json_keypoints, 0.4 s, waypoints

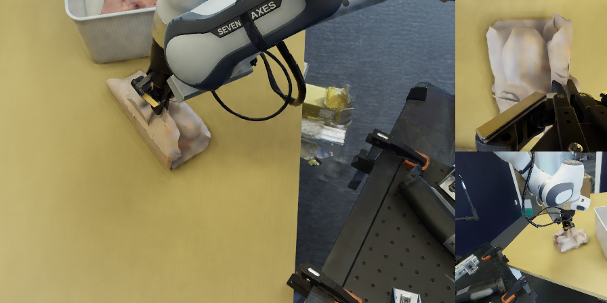R 704 8 111, 11 28 -95, 37 88 30, 8. Camera 352 368 1006, 21 -35 -91, -86 -52 0
{"arm": {"points": [690.9, -25.3, 225.8, 699.2, -4.3, 107.1, 709.4, 20.3, 115.5]}}

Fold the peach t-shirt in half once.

{"arm": {"points": [662.6, -73.5, 201.8, 674.7, -40.2, 86.7, 681.1, -22.7, 94.2]}}
